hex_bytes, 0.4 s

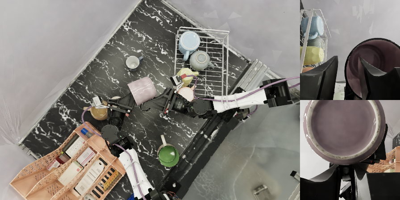R -12 746 92, -92 -17 34, -12 98 17, 14. L -67 773 136, 27 -4 96, 5 -100 -6, 30. Camera 1057, 0 99 13, 100 0 0

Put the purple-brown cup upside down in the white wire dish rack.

84A8D16BE712719643FFF9227D67208657A7803A5F
